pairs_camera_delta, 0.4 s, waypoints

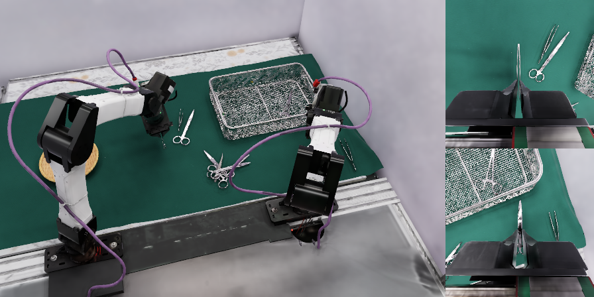R 283 -46 1230, 9 -6 99, 99 7 -8, 10. L -196 -51 1245, -9 13 99, 94 -32 13, 6. Camera 1008, 0 -62 -78

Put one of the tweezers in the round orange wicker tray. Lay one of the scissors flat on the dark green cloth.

R: position x=-17 y=-45 z=-46 rotation rx=+0.5 ry=-0.6 rz=-0.8 grip=-10 | L: position x=-62 y=+10 z=-14 rotation rx=-1.8 ry=-0.1 rz=+0.4 grip=-6
